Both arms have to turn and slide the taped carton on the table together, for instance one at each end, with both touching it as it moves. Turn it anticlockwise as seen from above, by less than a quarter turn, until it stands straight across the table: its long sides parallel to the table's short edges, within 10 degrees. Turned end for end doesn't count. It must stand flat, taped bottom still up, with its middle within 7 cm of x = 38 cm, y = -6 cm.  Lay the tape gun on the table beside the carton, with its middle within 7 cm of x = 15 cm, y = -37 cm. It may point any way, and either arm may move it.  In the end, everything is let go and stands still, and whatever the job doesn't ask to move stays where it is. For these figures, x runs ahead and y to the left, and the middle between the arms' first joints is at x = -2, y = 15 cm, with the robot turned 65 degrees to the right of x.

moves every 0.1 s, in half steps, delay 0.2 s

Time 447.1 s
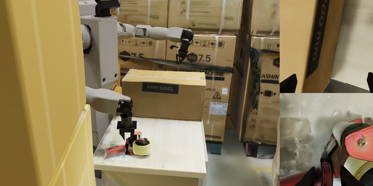C519 R484692615502598520600498499032e378613601 L572632800467589468497533594089e502591880

R500510503500500500467
R501506501500500500467
R501504501500500500481
R501504501500500500482
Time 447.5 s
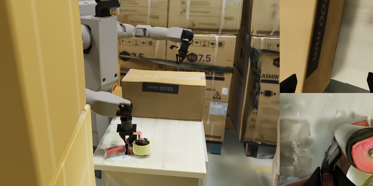C519 R484695616501598520600499499018e378614602 L572632800467589468497533594089e502591880

R500504500500500500482
R499504501501500501482
R500492503
R500478500
R501458501
R499442501
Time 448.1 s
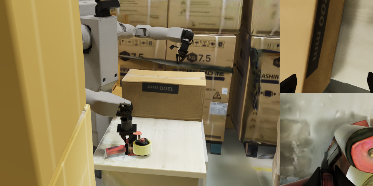C519 R484695616501598521600499499018e378614602 L572632800467589468497533594089e502591880

R507448496
R517462490498502491490
R517476490497502494490
R509482495
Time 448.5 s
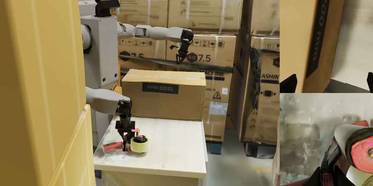C519 R482690617499598522600502499018e377613601 L572632800467589468497533594089e502591880

R510484496
R512482495
R512484495
R510488496
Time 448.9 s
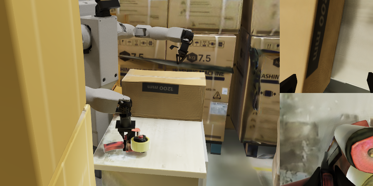C519 R482689617498598521600502499018e377612601 L572632800467589468497533594089e502591880

R504494499
hold
hold
hold
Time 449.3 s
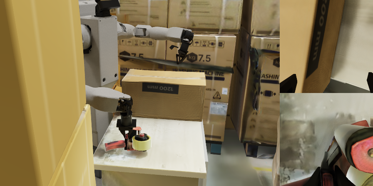C519 R483687616500598521600500499018e378612601 L572632800467589468497533594089e502591880

hold
R517496522
R538492544
R538492544
R545492556502496496490
R544494557
R543496553
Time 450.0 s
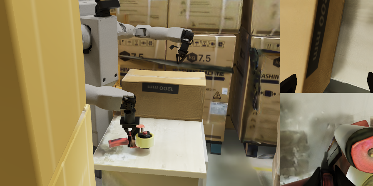C519 R489686624500598521600500498018e383615602 L572632800467589468497533594089e502591880

R551496562
R555494566
R551496562
R549498560
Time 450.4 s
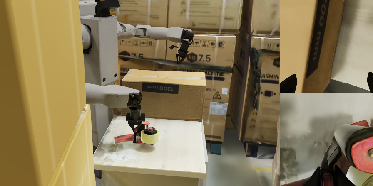C519 R497686634500598521600500497018e391619603 L572632800467589468497533594089e502591880

R551500559
R548500556
R551498562
R552500563
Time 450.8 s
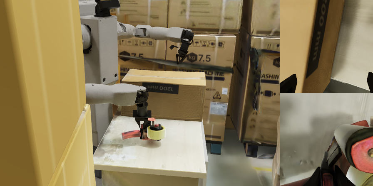C519 R507686646500598521600500498018e403624607 L572632800467589468497533594089e502591880

R550502558
R549504560
R551506562
R551508559
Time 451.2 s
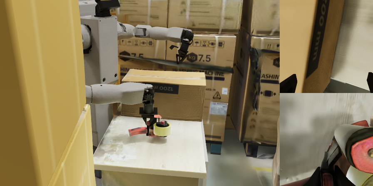C519 R515686655500598521600500498018e412627610 L572632800467589468497533594089e502591880

R544512554e556506520
R535516544e545502516
R528514531
R526512522
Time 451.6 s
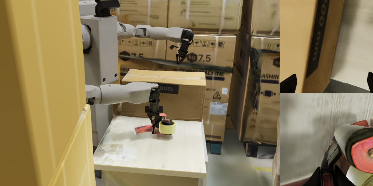C519 R523690666500598521600501498018e422630614 L572632800467589468497533594089e502591880

R519510518
R511512515
R505514509
R503518503
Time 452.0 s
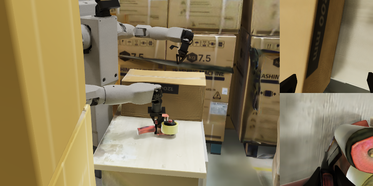C519 R525691668500598521600500498018e425631616 L572632800467589468497533594089e502591880

R500520503
R498522507
R500520508
R501512510500498500516
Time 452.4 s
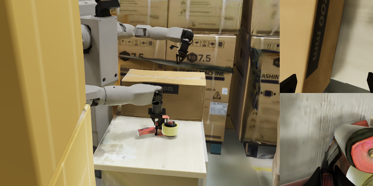C519 R526694667500598521600500497018e425632617 L572632800467589468497533594089e502591880

R498508507500498500516
R495508507501498501515
R491512505
R488516505
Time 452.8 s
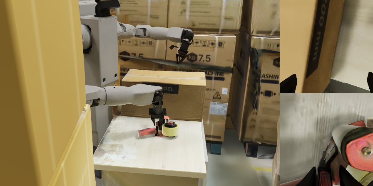C519 R527693668502598521600498497032e425632617 L572632800467589468497533594089e502591880

R490516507
R494510505
R496508504
R494506503
R497504500
